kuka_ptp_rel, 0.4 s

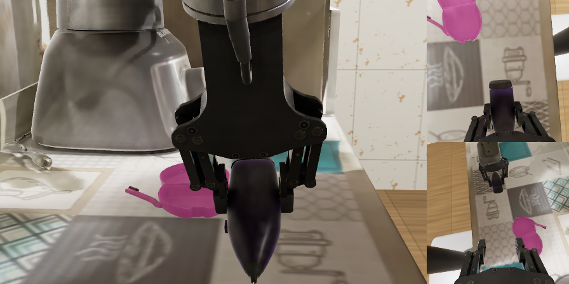R joints 98 56 -108 -100 70 24 46, 398 -52 228, -2 76 -65, 98 -10 -15, 44. L joints -92 54 113 -94 -40 25 -55, 400 181 72, -5 -40 -92, -100 1 5, 35. Camera 395 535 208, 8 -96 -27, -100 -8 -1

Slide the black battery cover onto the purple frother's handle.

R: PTP_REL {A1 0.44, A2 0.82, A3 -0.16, A4 0.00, A5 -0.42, A6 -0.08, A7 1.03}
R: GRIP(44.7)
L: PTP_REL {A1 -0.11, A2 -2.72, A3 3.93, A4 -2.71, A5 5.70, A6 8.79, A7 5.12}
L: GRIP(0.0)
